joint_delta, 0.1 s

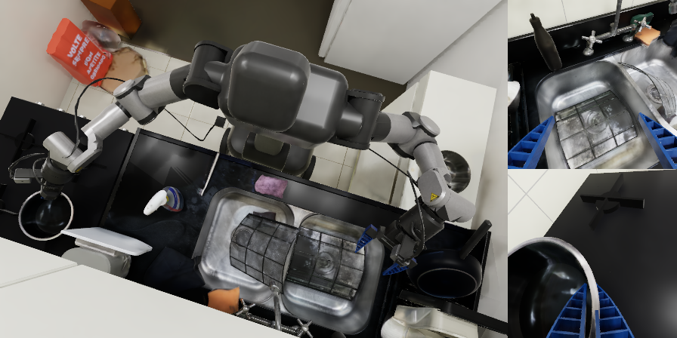R joints -23 -56 -18 -61 149 -48 134, 482 -722 67, 60 -53 -60, -79 -50 -34, 8. L joints 19 50 56 -123 -88 -77 -65, 339 415 189, 75 -31 -58, -37 -93 2, 102. Camera 316 23 1099, -15 -5 -99, -30 95 0

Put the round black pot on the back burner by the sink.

R449511520551536515516492
